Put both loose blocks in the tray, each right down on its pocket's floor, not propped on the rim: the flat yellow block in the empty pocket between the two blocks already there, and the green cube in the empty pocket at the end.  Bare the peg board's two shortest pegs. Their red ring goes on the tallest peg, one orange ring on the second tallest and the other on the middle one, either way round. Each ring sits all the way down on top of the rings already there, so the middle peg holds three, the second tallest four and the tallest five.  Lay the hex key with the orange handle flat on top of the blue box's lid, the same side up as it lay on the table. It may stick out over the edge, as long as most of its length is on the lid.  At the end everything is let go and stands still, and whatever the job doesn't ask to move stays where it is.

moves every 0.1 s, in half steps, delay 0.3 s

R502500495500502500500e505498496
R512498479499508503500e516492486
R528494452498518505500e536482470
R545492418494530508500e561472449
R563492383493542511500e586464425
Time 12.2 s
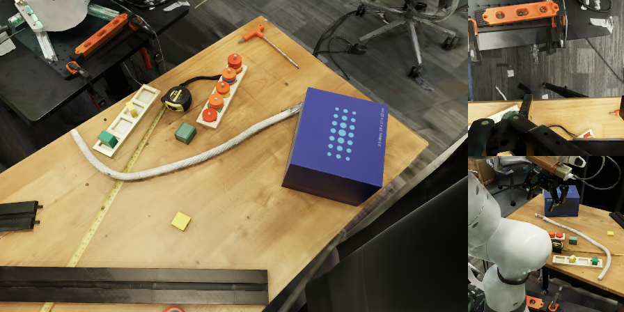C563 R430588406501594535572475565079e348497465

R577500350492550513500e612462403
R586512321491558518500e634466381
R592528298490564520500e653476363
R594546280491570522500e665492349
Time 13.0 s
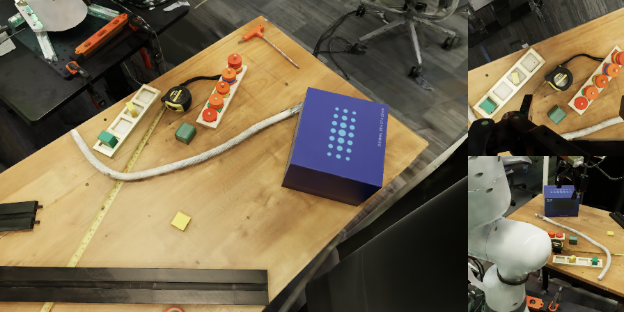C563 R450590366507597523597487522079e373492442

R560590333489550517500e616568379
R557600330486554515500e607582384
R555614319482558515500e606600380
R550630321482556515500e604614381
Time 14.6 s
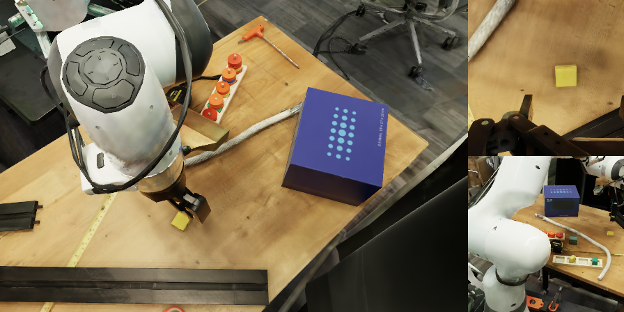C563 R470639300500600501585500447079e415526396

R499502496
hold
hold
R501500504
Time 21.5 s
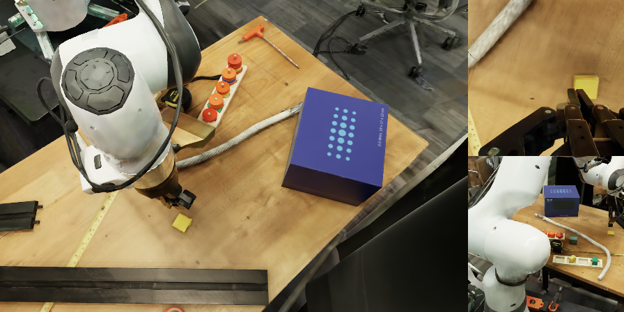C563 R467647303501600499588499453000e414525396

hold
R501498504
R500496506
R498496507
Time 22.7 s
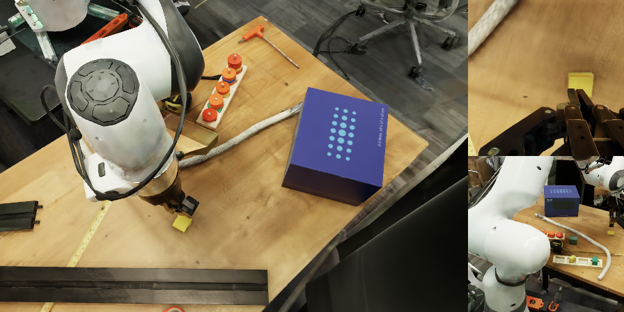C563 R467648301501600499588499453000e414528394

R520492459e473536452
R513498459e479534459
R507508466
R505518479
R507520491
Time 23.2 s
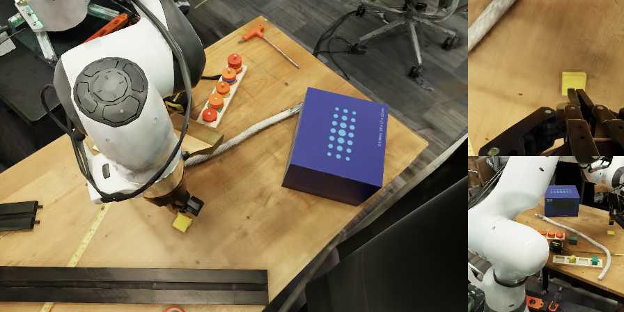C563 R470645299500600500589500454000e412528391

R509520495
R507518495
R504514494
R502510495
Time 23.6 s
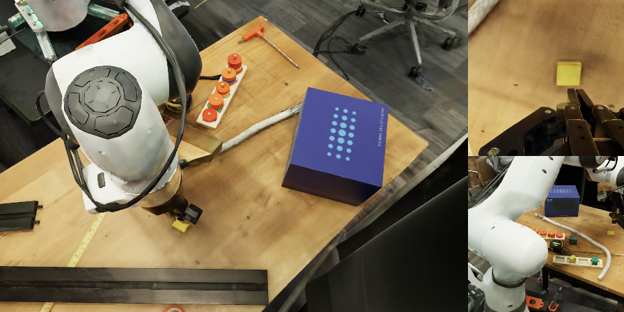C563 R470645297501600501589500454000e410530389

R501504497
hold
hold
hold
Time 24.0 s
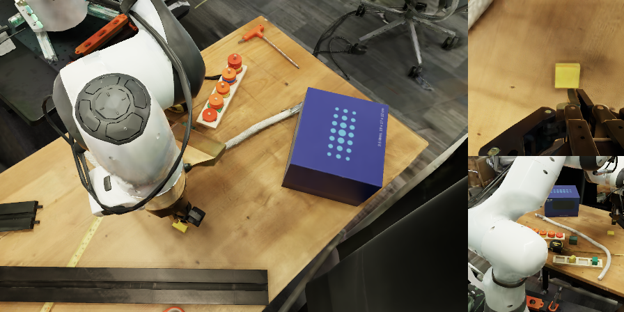C563 R470648296500600500589500454000e411532388

hold
hold
R496498501
R496498501
R496498501
R496498501
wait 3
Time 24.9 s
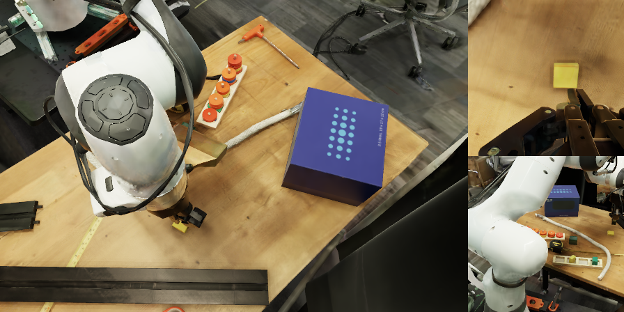C563 R470647296500600500589500454000e411532388

hold
R499506503500502500540
R499516504500502500540
R499534504500502500540
R501554504500500500540
R502562499500500500535
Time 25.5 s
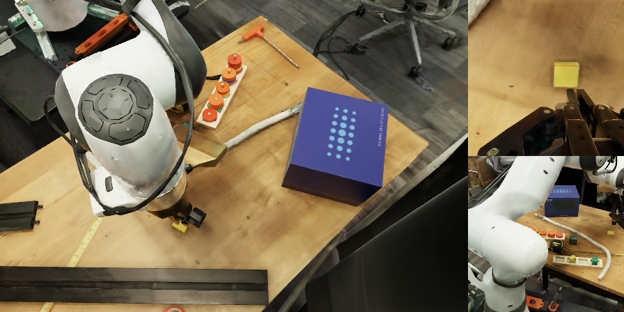C563 R470648296500600500588500453010e411532388

R504566494497500499527
R507558489497500497519
R508550487497500497511
R510538486
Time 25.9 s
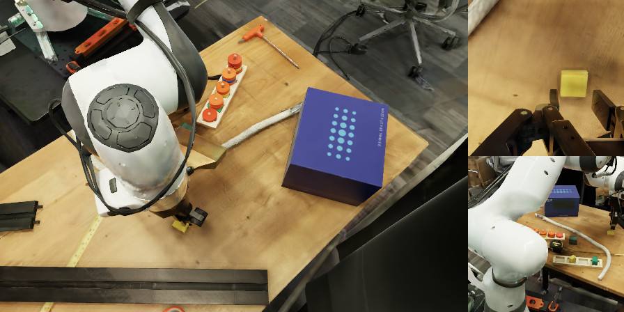C563 R469654298498600502588503453041e412534387

R511530483
R512522481494500496500
R512520481494500496500
R513516483494500496500
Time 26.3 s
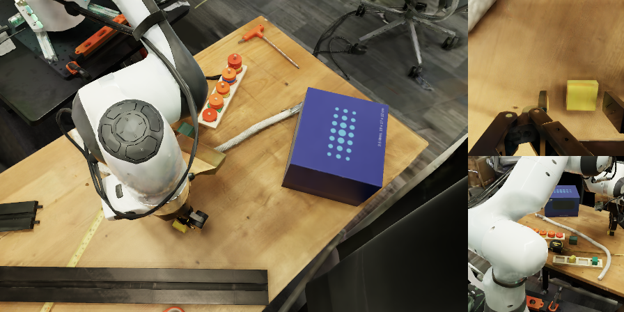C563 R469659299498600503588503453053e413537386

R511516483
R511514483
R509512484
R509512484
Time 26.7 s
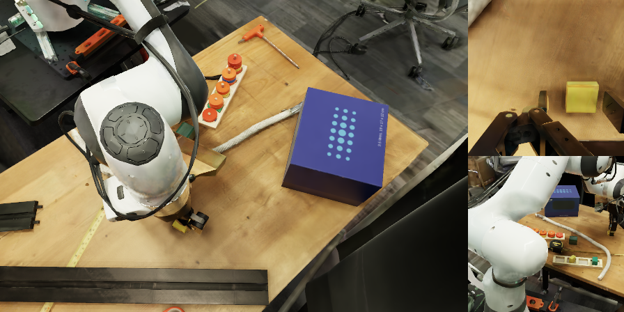C563 R469660298498600502588503453053e413537386

R509512484
R508512487
R507510491
R504506494
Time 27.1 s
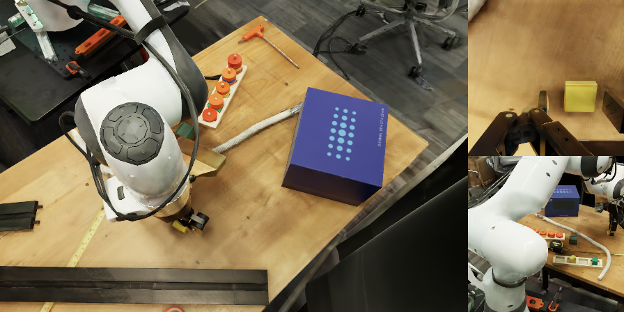C563 R469660298499600501588501453053e413538386

R503500497
hold
hold
hold
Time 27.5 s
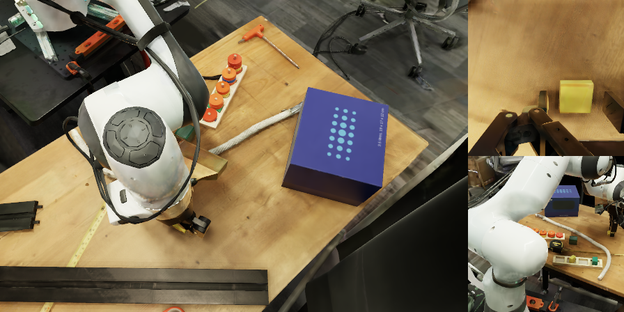C563 R470662296499600500588500453053e413539385

hold
R497500503
R497500503
R499500503
R497500503
R497500503
R497500503503500501495
R499502503503500501495
R499502503503500501460
R499502503503500501460
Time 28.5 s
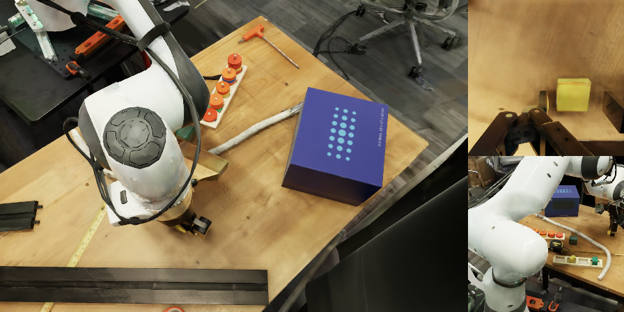C563 R470662296500600499588500453052e413539385

R499502503502500499460
R500500500500500500463
R500500500500500500470
R503500501500500500470
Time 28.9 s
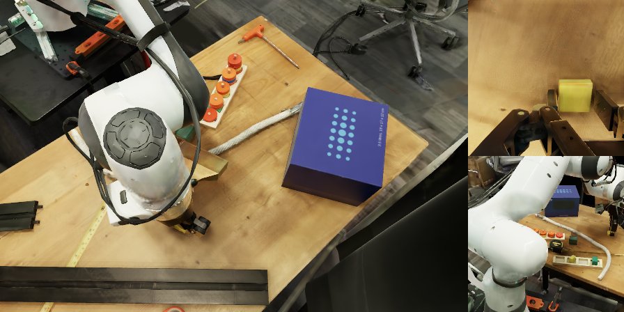C563 R470662296499600500588501453030e413539385

R503500501500500500470
R503500501
R503500501
R503500501
R502500499
R502496499
R502490499
R502476499
R503462501
R498442507
R492424513
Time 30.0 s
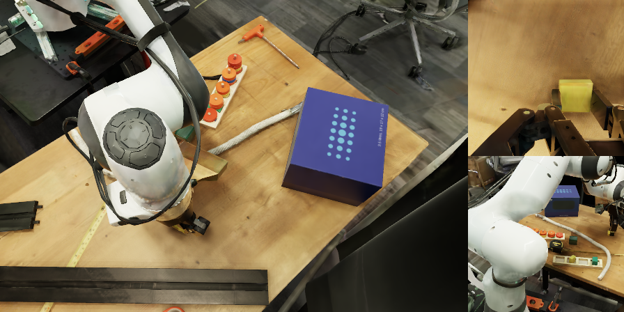C563 R470661296499600500588501453030e413539385

R477414538
R460414561
R436428597
R418442622
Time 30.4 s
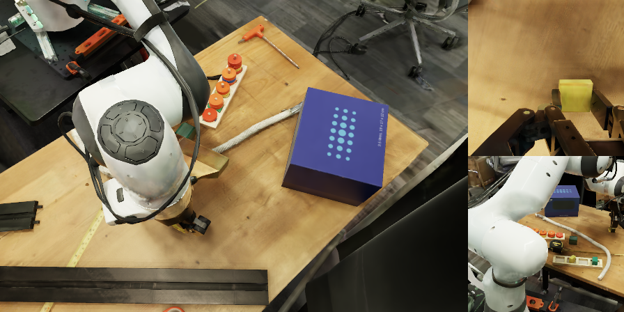C563 R471654295500600500588500453030e412535387

R404458644
R394472656497498499490
R387480667
R384482670
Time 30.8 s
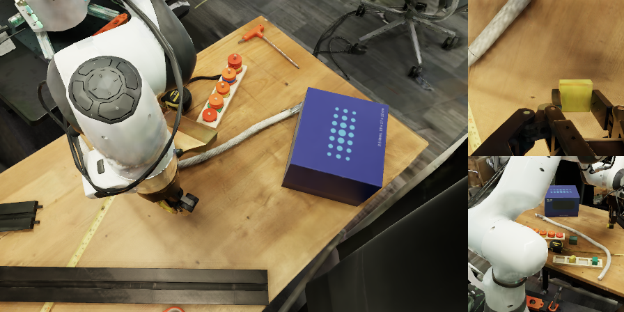C563 R463646307499600502588502453030e407523394

R383480666495496498490
R385478661495496498490
R395480647494494496490
R401482634492494496490
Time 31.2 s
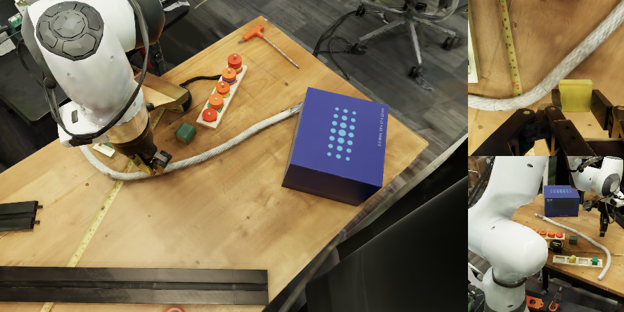C563 R450647328498600503588503453030e400509405

R416496610492494496490
R426508592492494496490
R445522562492494496490
R460534537492494496490
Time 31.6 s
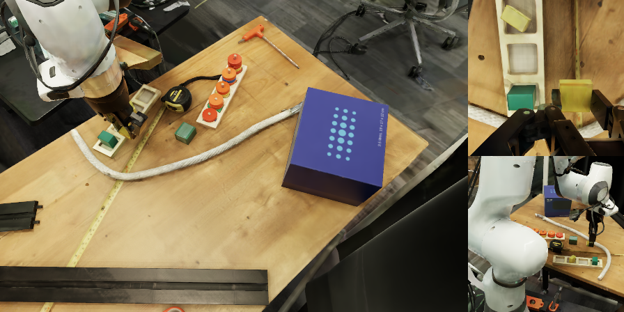C563 R437647347498600503588503453030e394501415

R474534518493494498490
R482534504495494498490
R486530496495494498490
R489526493495494498490
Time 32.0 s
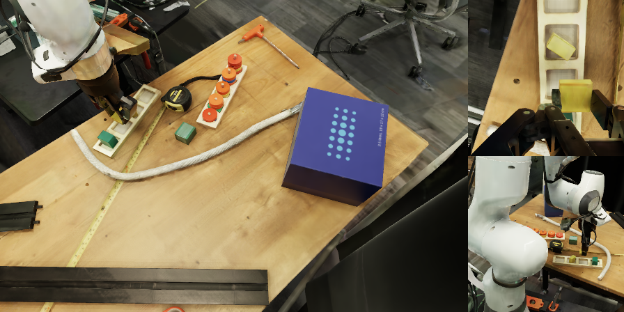C563 R432651356499600503588502453030e392499418

R489520493495494498490
R490514491495494498490
R492506490495496498490
R492502490495496498490
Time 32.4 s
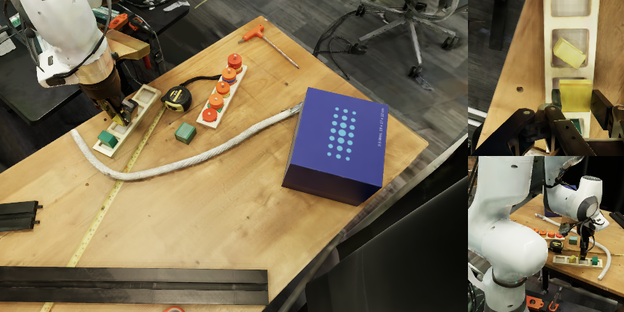C563 R431656357498600503588503453030e393501415

R492500490495496498490
R492500488495496498490
R492500488495496498490
R493500492495496498490
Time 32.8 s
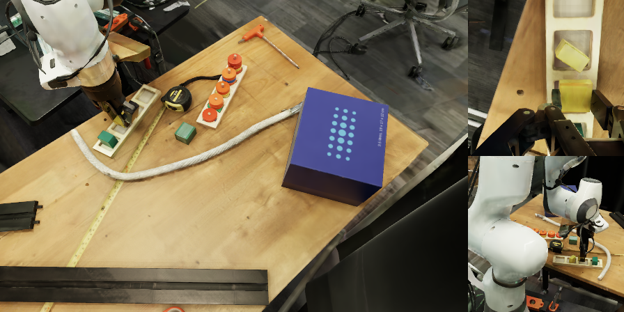C563 R431657357498600503589503454030e394501414

R492500496
R494500502
R495500504
R497498503
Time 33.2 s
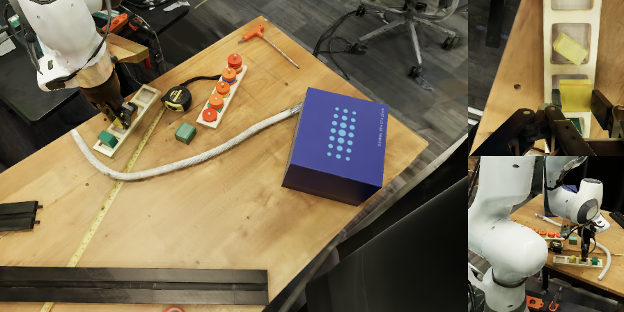C563 R431657355500600501589501455030e394501414

hold
hold
hold
hold
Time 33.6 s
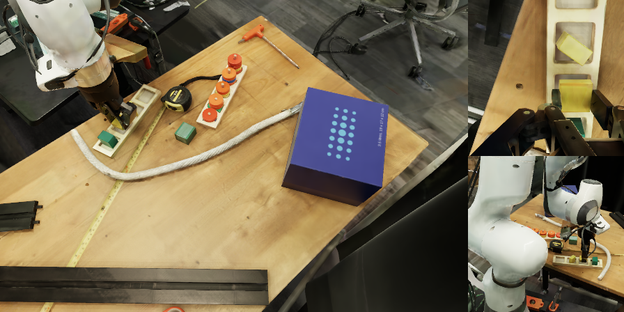C563 R430657355500600500589500455030e394501414

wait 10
R500504500
R497508499
R497510499
R497512499
R499514498
R501516497
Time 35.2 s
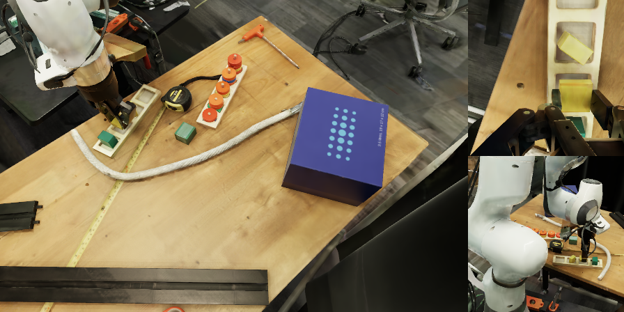C563 R430656356500600500589500455030e393501414

R503518497
R502518495
R502520495
R502522495
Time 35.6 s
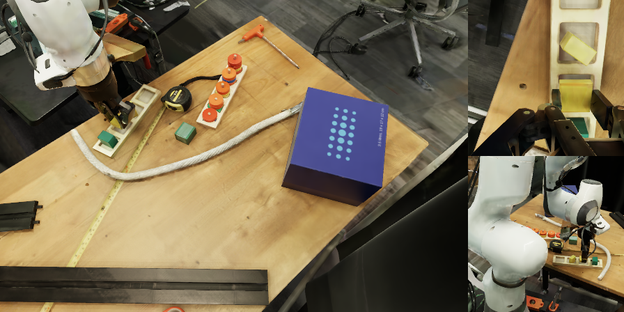C563 R429657356500600500589501455030e393501414

R504520494
R504518494
R504516494
R504516492
R504514492
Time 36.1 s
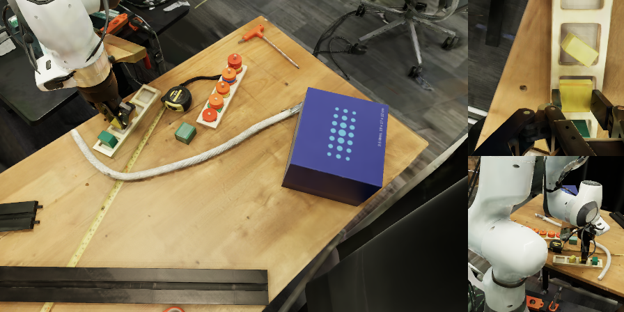C563 R429658356500600501589501455030e394502414

R504514494
R504510494
R504506494
R504506494
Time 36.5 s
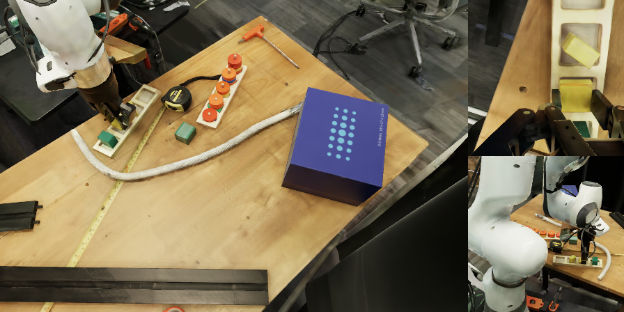C563 R429659356500600500589500455030e394502413

R503506497
hold
hold
hold
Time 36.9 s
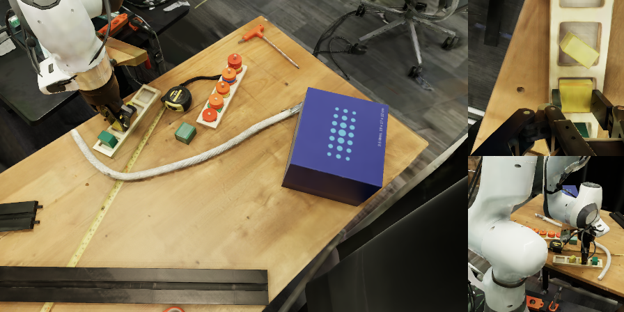C563 R430659355500600500589500455030e395503412

hold
R500502500500500500518
R500502500500500500518
R500502500500500500518
R500500500500500500513
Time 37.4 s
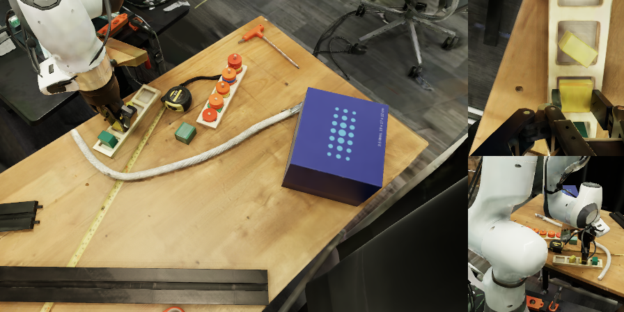C563 R430659355500600500589500455030e395503412

R497498503500500500505
R498496505
R498496505
R498496505
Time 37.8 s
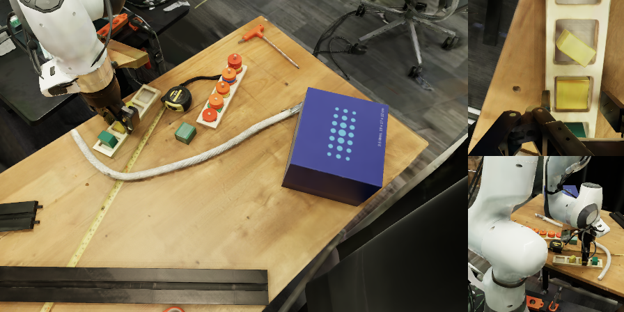C563 R430660355500600500589500455048e395503411

R498496505
R498496505
R498496505
R498496505
R498492505
R498488505
R498474505
R499460503
R503440501500500500510
R504422501501500502510
R522410501503500501508
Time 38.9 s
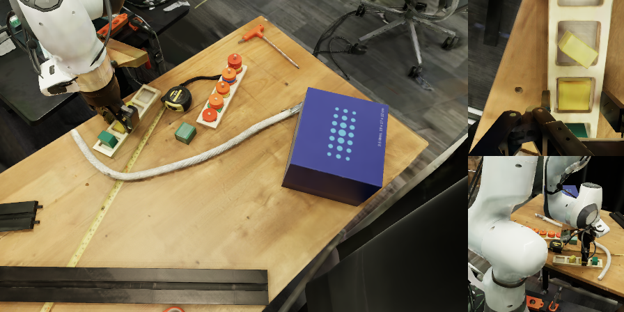C563 R430659355500600500589500455048e394502413

R540402499
R575412497
R606426493
R632450490
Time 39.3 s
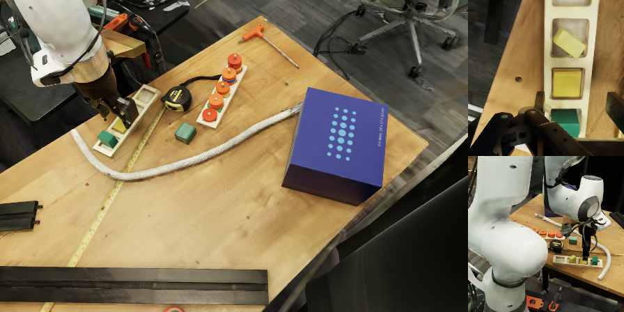C563 R431650354500600500590500456058e392499418

R646472487503506501500
R639488485503508503500
R629502482503508503500
R607508479503508503500
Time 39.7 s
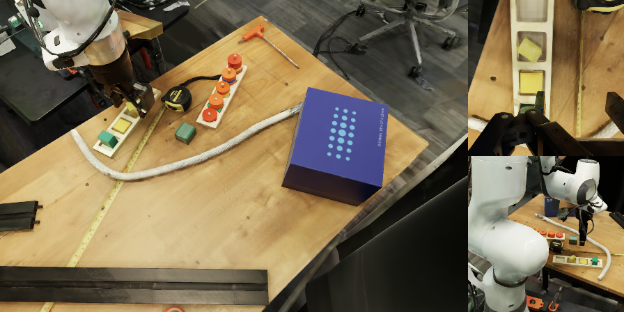C563 R447641354501600499591499457058e392498422

R593508480503506503500
R569506484503506503500
R553502488503506503500
R537500491503506503500
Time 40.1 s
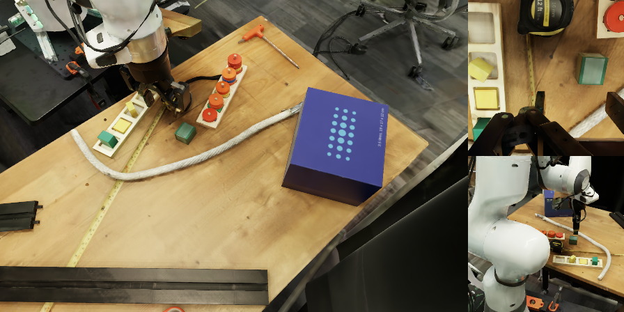C563 R462640352501600499590498457058e398501419

R526498495503506503500
R520498497501506504500
R517496500501506504500
R517496500501506504500
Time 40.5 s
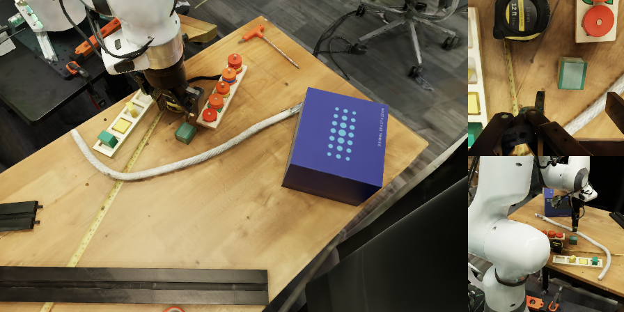C563 R467641351501600499590499457058e401503417

R518496502503506503500
R515498501
R511500500
R506502498
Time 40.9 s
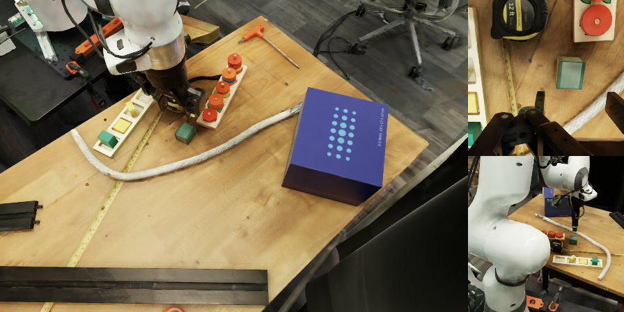C563 R468641351500600500590500456058e401503416

hold
hold
hold
hold
